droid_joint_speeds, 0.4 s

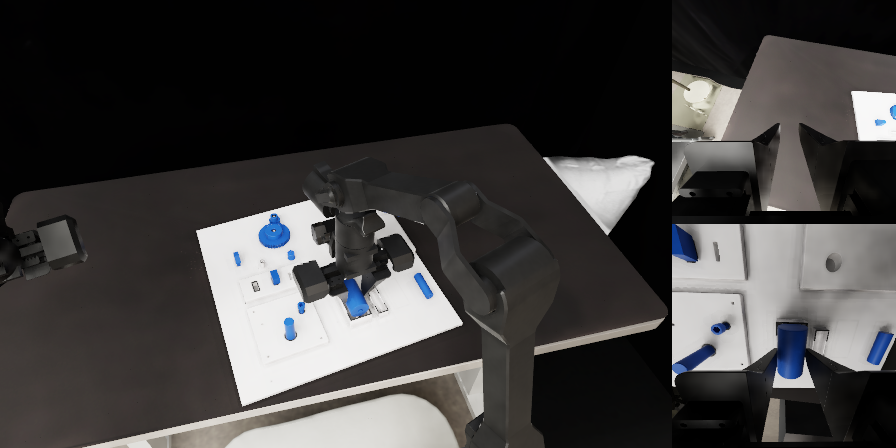R joints 19 108 78 -60 0 10, 325 -139 52, -1 0 -100, 16 -99 0, 30. L joints 10 82 74 -45 -1 -2, 370 318 201, 58 12 -81, 21 -98 1, 22. Camera -122 -4 708, 67 -16 -72, -23 -97 0

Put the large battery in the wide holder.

[0.00, 0.01, -0.05, 0.06, 0.00, 0.00, 0.74, 0.00, 0.00, 0.00, 0.00, 0.00, 0.00, 0.74]
